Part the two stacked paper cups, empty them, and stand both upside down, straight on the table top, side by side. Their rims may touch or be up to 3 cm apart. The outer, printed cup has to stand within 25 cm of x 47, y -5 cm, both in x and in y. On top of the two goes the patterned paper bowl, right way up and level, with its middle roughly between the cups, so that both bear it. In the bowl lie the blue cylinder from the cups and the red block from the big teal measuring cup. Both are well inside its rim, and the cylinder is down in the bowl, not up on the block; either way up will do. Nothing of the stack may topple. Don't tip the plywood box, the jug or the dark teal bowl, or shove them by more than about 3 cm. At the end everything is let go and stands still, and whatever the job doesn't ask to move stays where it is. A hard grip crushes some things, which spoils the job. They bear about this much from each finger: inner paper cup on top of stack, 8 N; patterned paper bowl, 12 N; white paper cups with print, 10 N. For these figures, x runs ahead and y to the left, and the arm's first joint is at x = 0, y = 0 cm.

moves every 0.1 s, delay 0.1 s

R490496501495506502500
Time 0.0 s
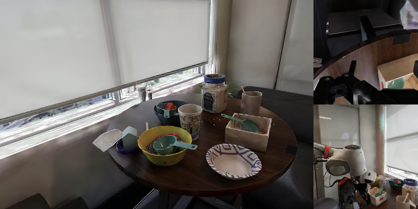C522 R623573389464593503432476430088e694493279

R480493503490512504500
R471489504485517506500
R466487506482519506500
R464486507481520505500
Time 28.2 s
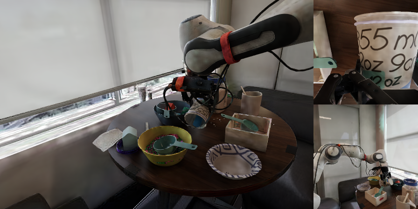C522 R538579419518596521417503556074e610503318

R504517482501499493500
R506519486498499495500
R509519489497499495500
R509519490497499496500
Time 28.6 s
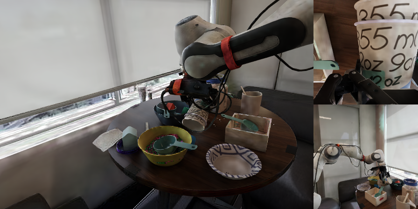C522 R537578417521594526417503556074e609503316

R508519489497499496500
R505517489497499496500
R502512492498498497500
R500506495
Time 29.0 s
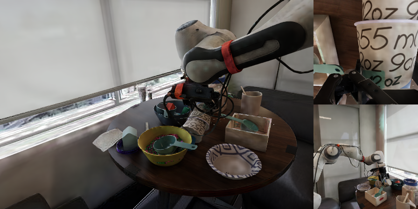C522 R539583415524594524417507556074e609503315

R499503498
hold
hold
hold
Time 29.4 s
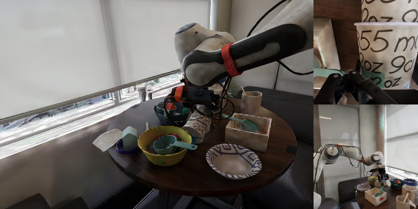C522 R539583414524594524417508555074e609503315

hold
hold
hold
hold
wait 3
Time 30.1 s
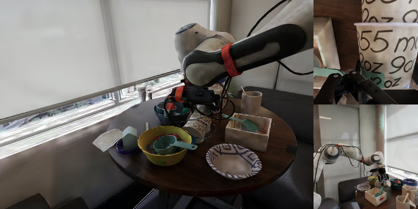C522 R539584414524594523417508555074e609503315

hold
R499498501
R495499496
R492500491
R490502487498501501500
R489503485497501502500
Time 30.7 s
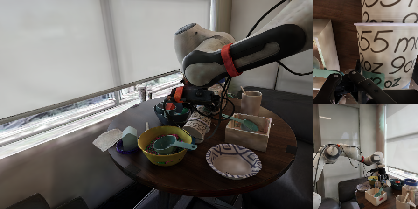C522 R538584413524594523416508554074e609503315

R491505485492502505500
R492507486487503508500
R495508490482503511500
R499507495480502512500
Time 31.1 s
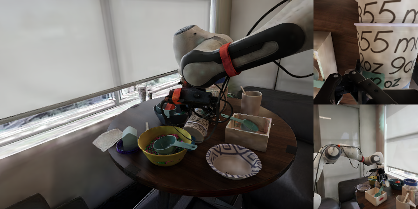C522 R535586409520596517416508554074e609503316

R502505499478501514500
R503504501476501515500
R504498503475500515500
R505493506475500515500
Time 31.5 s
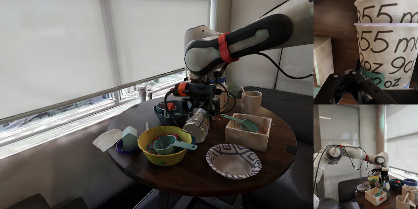C522 R537589410508600496416509553074e611504324

R505485510476500515500
R505481514476500515500
R505477517476500515500
R504477518476500514500
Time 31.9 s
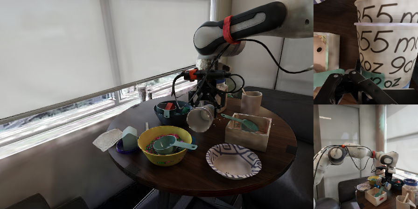C522 R541584413492595471414508551074e615505334

R506475509478498515500
R508475499480495517500
R511474487481493518500
R513471479482492518500
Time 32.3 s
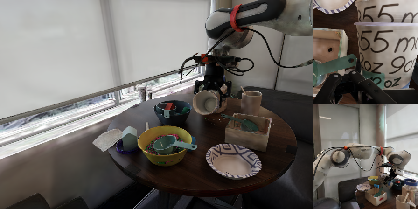C522 R545574415477584451412504547074e620509345

R518472473483491517500
R521473470484491515500
R521477470486491512500
R514486476490495508500
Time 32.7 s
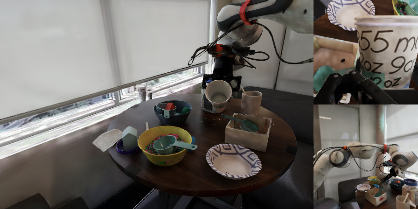C522 R552566410471571436407496538074e624508349

R512491477493495506500
R510494478494495504500
R511495478495494503500
R512496480496495502500
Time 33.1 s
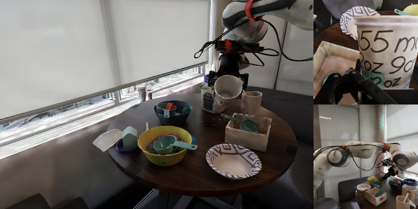C522 R556562405472566430405492531074e627507349

R512498483497496502500
R512499485497497501500
R512500486497497500500
R512500486498497500500
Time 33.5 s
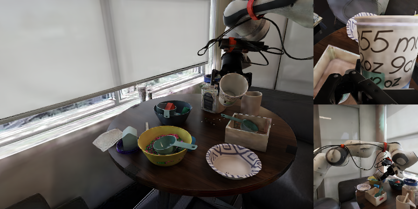C522 R558560402474564428404490525074e628506348

R511501487498497500500
R510501488498498500500
R508502490
R506503491
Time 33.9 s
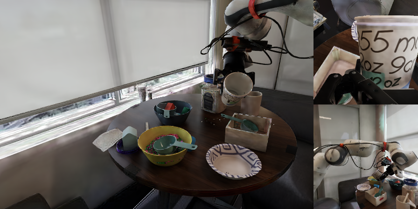C522 R560559400476564427403488522074e628505347

R505503492
R504504493
R504504494
R503504494
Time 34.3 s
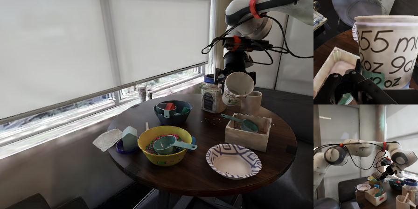C522 R561559399476563426403488521074e629504347

R503503494
R501502496
R500501497
hold
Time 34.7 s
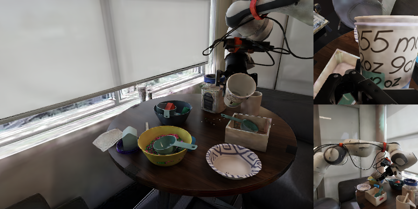C522 R562559398476562425403489522074e629504346

hold
R499500502
R499501503
R499501503
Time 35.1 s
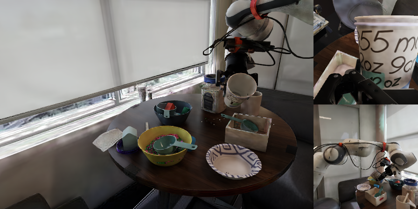C522 R562559397476562425403489522074e629503346

R499501503
R499501503
R499501502
R499501502
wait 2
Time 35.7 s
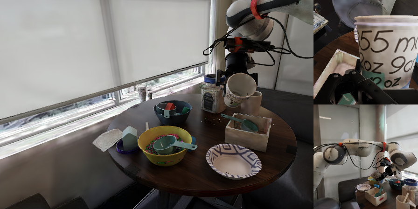C522 R562559398476563426403489522074e629503345

hold
R500501501504493500500
R501501502508486501500
R501501504512479502500
R500500506514475504500
R499501508514473505500
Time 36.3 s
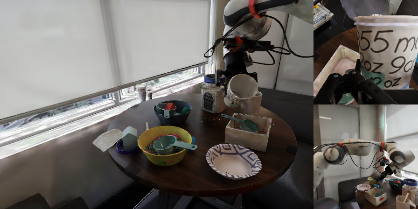C522 R562560397483568429401488512074e628503345

R500502509513472505500
R500504511512471505500
R499505512511471505500
R498505513509470506500
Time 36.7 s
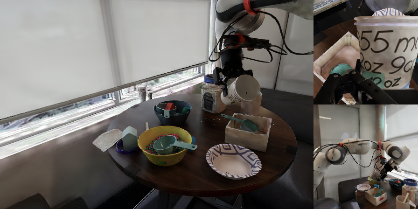C522 R562559398498578438403484482074e625504344

R497505514509470506500
R497506515508470506500
R497506516508470505500
R495506517508470505500
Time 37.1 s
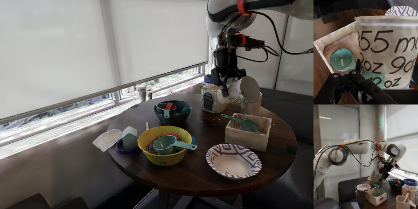C522 R562560401510584447412482455074e622506344

R493507518508469505500
R492508519507469505500
R491509519507469505500
R490511521507470505500
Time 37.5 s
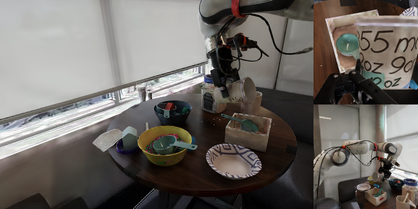C522 R561561404518588457426483434074e619508343

R490511521507470504500
R489512521507470503500
R489512521507469503500
R488513522506469503500
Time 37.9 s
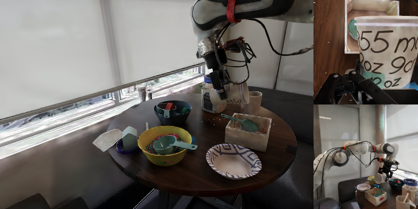C522 R558564409526593473451489414074e616509341

R488515522506470502500
R488517521506470502500
R488519521506470502500
R488520520506470502500
